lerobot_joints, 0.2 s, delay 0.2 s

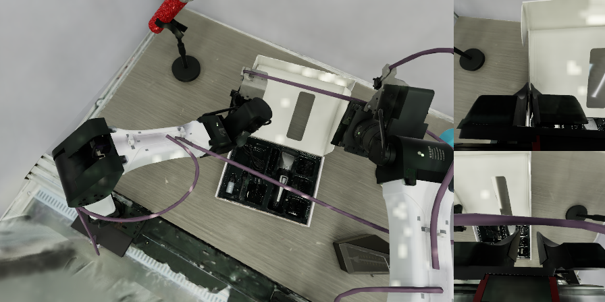R joints 19 109 109 -55 5 8, 439 -166 216, 56 10 -82, 17 -99 -1, 41. L joints -36 111 73 0 -41 -24, 455 100 113, 86 18 -48, 18 -98 -4, 2. Camera 144 -3 770, 23 13 -97, 47 -88 -1
{"right_j1.pos": 18.5, "right_j2.pos": 109.0, "right_j3.pos": 108.8, "right_j4.pos": -55.5, "right_j5.pos": 5.2, "right_j6.pos": 7.8, "right_grip.pos": 46, "left_j1.pos": -35.8, "left_j2.pos": 111.1, "left_j3.pos": 73.0, "left_j4.pos": -0.1, "left_j5.pos": -40.6, "left_j6.pos": -23.8, "left_grip.pos": 2}

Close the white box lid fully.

{"right_j1.pos": 18.5, "right_j2.pos": 109.3, "right_j3.pos": 108.3, "right_j4.pos": -55.8, "right_j5.pos": 5.2, "right_j6.pos": 7.8, "right_grip.pos": 48, "left_j1.pos": -42.3, "left_j2.pos": 105.9, "left_j3.pos": 55.4, "left_j4.pos": 39.3, "left_j5.pos": -51.7, "left_j6.pos": -7.8, "left_grip.pos": 0}
